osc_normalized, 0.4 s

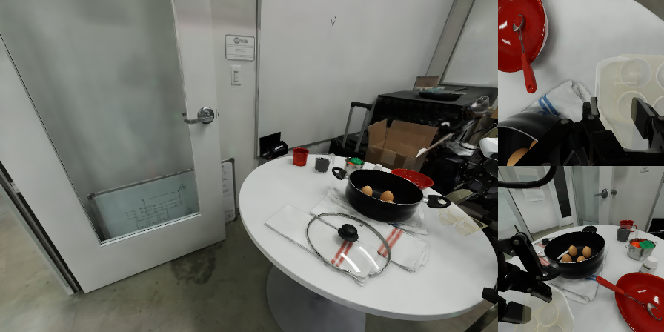R 362 -214 130, 32 -22 -92, -90 23 -37, 34. Camera 338 711 516, 72 -52 -46, -58 -81 1

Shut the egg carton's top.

[0.000, 0.000, 0.000, 0.000, 0.000, 0.000, -0.33]
